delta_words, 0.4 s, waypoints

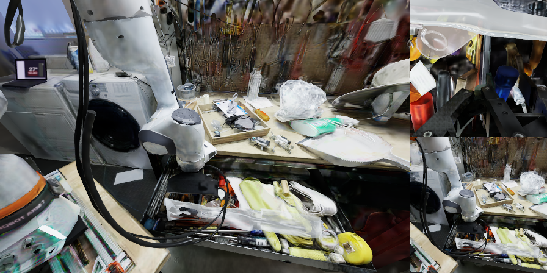R -52 515 343, -1 100 7, -100 -1 7, 36. Camera 372, -1 60 80, 100 2 0

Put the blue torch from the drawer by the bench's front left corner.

R right 3 down 2 tipaway 0 open 1
